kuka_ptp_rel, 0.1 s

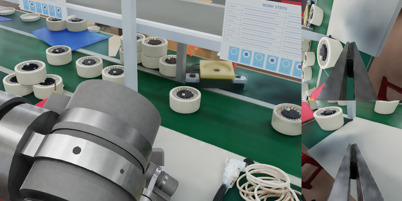R joints 114 -82 -96 -63 35 36 -35, 658 -108 100, 66 56 -51, 62 -78 -5, 0. L joints 57 89 -23 -67 15 68 -9, 609 72 108, 71 -18 -68, -69 -32 -64, 0. Torso joints 137. Base. Camera -115 -717 887, 70 49 -51, 57 -82 0

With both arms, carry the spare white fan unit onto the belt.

SET_base({forward 4.7, left -1.4, turn_left 0.49})
